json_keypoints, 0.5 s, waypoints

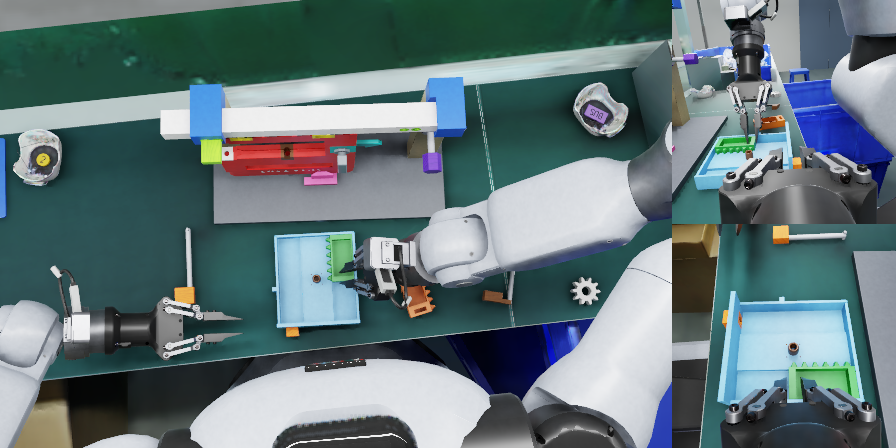R 243 -29 25, 3 50 -87, 100 -6 0, 16. L 181 141 92, -7 -96 -26, -100 7 0, 20. Camera 120 -3 1273, 17 -2 -99, -11 -99 0
{"right": {"points": [239.7, -88.2, 129.2, 225.1, -27.6, 25.1, 260.7, -29.6, 25.0]}, "left": {"points": [188.6, 256.9, 123.0, 160.8, 142.5, 92.4, 200.5, 139.8, 92.3]}}

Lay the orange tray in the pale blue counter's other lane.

{"right": {"points": [244.0, -136.9, 157.9, 224.3, -77.8, 53.9, 260.3, -76.9, 53.8]}, "left": {"points": [188.7, 257.0, 122.9, 161.3, 142.5, 92.5, 200.6, 139.9, 92.5]}}
